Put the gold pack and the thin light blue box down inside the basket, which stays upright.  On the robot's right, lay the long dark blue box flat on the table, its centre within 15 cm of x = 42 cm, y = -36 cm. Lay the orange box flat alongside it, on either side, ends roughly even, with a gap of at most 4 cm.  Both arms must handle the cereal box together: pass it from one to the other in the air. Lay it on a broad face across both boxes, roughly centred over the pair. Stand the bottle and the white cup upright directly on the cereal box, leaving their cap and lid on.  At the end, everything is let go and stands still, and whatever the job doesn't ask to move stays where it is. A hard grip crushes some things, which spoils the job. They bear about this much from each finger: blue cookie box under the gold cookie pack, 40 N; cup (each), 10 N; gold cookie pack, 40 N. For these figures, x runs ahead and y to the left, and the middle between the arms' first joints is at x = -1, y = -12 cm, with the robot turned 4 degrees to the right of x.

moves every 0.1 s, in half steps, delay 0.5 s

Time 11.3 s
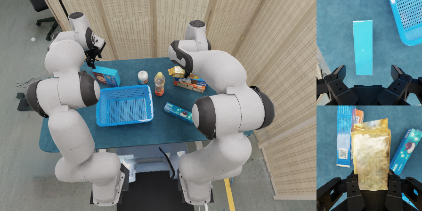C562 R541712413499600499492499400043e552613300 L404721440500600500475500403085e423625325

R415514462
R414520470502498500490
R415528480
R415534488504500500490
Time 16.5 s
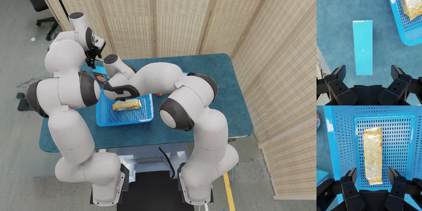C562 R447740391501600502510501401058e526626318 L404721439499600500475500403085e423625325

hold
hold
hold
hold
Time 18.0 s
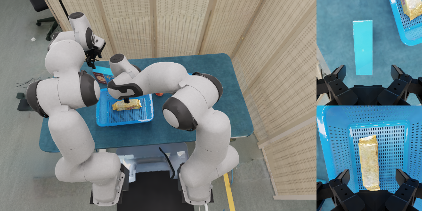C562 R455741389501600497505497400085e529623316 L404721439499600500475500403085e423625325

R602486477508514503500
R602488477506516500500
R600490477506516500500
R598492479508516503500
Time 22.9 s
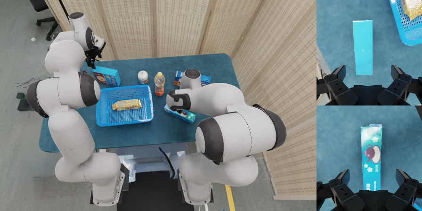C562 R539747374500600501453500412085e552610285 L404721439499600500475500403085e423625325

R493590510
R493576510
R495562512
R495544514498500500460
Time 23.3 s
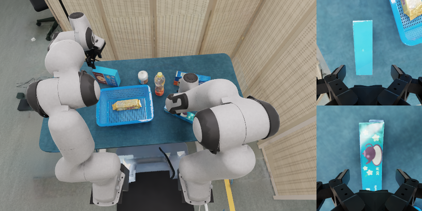C562 R538755374500600502453501412085e551611293 L404721439499600500475500403085e423625325

R495530516498500500460
R495518516498500500460
R495512516500500500460
R495508516500500500462
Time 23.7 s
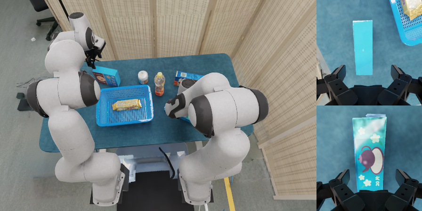C562 R538767374500600501453501412085e549614305 L404721439499600500475500403085e423625325

R497508512498500500472
R497510510498500500478
R497512510498500500479
R497486510498500500479
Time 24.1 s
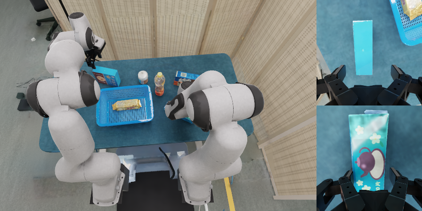C562 R537770373500600500453500412062e549616309 L404721439499600500475500403085e423625325

R497462510498500500479
R497420508
R498380504
R498344500
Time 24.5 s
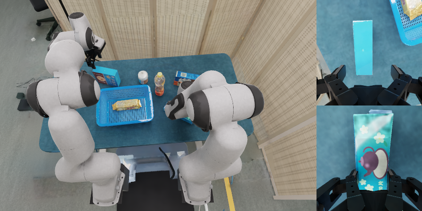C562 R537770374500600501453501412046e549616309 L404721439499600500475500403085e423625325

R498326494
R497340488
R497364482
R495412480
R493450479
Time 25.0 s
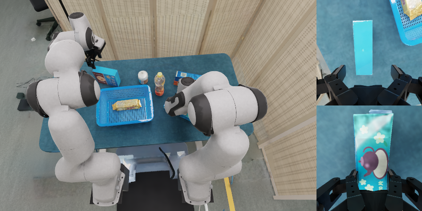C562 R537763376501600500453500412046e550614303 L404721439499600500475500403085e423625325

R493478481
R493490481
R493492481
R493492483
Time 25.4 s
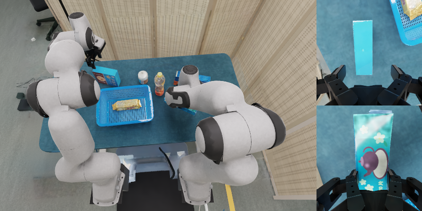C562 R538743378501600501453502412046e552610285 L404721440499600500475500403085e423625325

R495492488
R497490492
R500492494
R502494496
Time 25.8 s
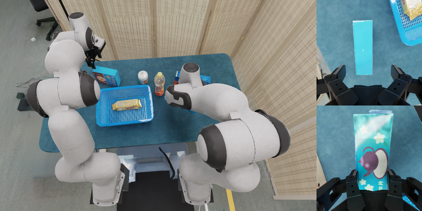C562 R538738377501600502453502412045e553610280 L404721440499600500475500403085e423625325

R504498498
R504500498
R504502498
R504504500
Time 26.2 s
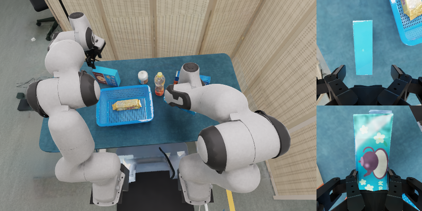C562 R537738376500600500452500412045e553610279 L404721440499600500475500403085e423625325

hold
hold
hold
hold
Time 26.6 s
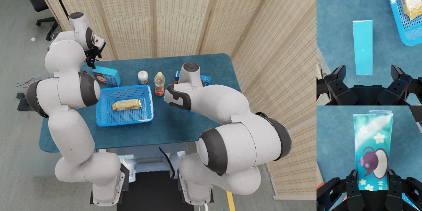C562 R537737375500600500453500412045e553610278 L404721440499600500475500403085e423625325

hold
R478500502500496500490
R456500501500494500490
R428500499500490500490
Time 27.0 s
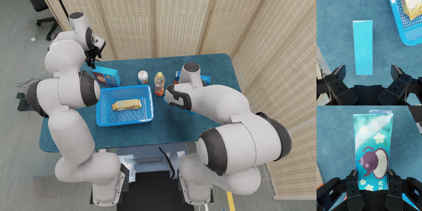C562 R537737375500600500453500412045e553610278 L404721440499600500475500403085e423625325

R410498500500486500490
R400498503500486500490
R395498507500488500490
R395500510500490500490
R395502510498490500490
R395504510498490500490
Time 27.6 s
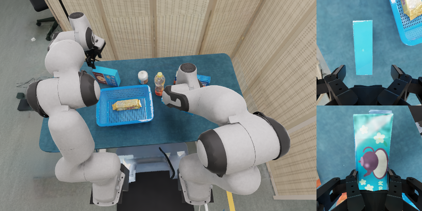C562 R533737374500600500456500410045e552610278 L404721440499600500475500403085e423625325

R393504510498492500490
R393504510496492500490
R391504510496492500490
R393504508496490500490
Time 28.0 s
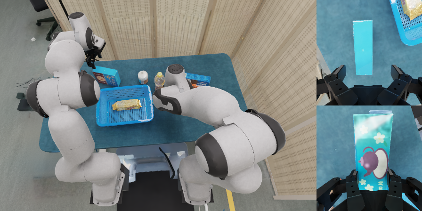C562 R518736373500600501466501406045e550610278 L404721440499600500475500403085e423625325

R393504508496490500490
R393506506496490498490
R393506506496490498490
R393506508496490498490
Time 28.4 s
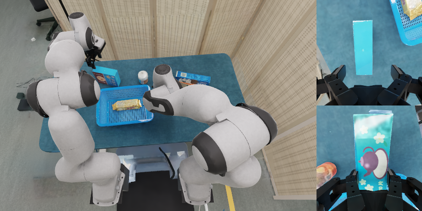C562 R503736372500600502474502404045e548610282 L404721440499600500475500403085e423625325

R395506510496490496490
R397508511496490496490
R397510511498490496490
R395514510498490496490
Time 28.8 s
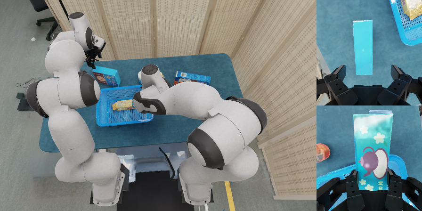C562 R489735372499600502482502402045e544611287 L404721440499600500475500403085e423625325

R395518510498490494490
R395526510498488494490
R397532511498488496490
R413554512498488496490
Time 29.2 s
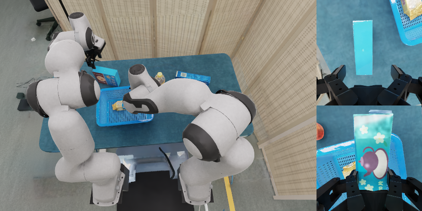C562 R474735371498600501490501401045e541612293 L404721440499600500475500403085e423625325

R427574513498490496490
R447592514498490496490
R457604517500490498490
R467608518502490498490
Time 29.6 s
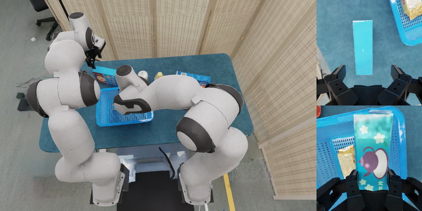C562 R462736371498600501497501400045e537614298 L404721440499600500475500403085e423625325

R475608518502492498490
R479604519
R481600519
R481580519
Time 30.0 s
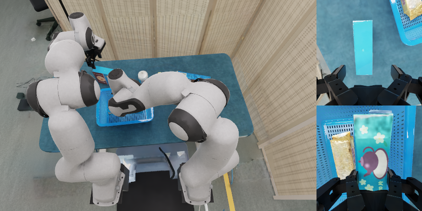C562 R452745370499600499506499400045e531619308 L404721440499600500475500403085e423625325

R483564517504504500490
R483544515506504500514
R485532515506504498511
R487522513506504498511
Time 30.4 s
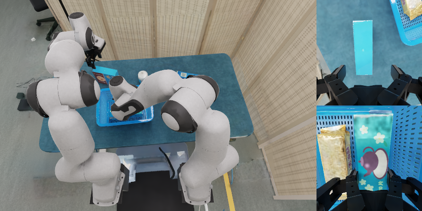C562 R451759370500600498512498401045e526625316 L404721440499600500475500403085e423625325

R487516513506504498500
R487492513506504498500
R489470513506504498500
R491440511506504498500
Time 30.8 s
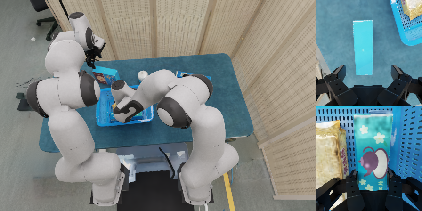C562 R450767370499600498512498401049e523629321 L404721440499600500475500403085e423625325

R496412506504504498500
R500386500
R502368498
R506380498
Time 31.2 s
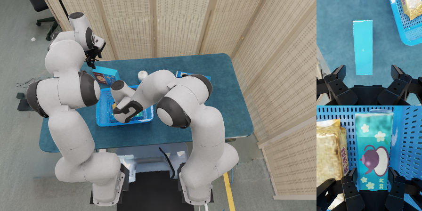C562 R450767371499600498512498401056e523628321 L404721440499600500475500403085e423625325

R508400499
R508440499
R506476498
R504498498
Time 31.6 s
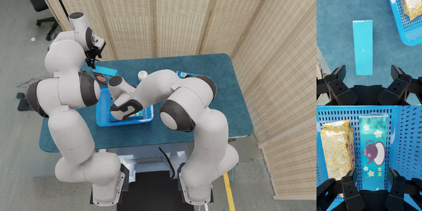C562 R448756372498600500511500401056e526624316 L404721440499600500475500403085e423625325

R504508498
R502510498
R502508498
R500508498
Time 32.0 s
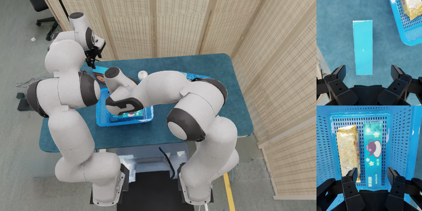C562 R448741372499600502511502401056e530619308 L404721440499600500475500403085e423625325

R498508500
R498506502
R496502502
R496500504
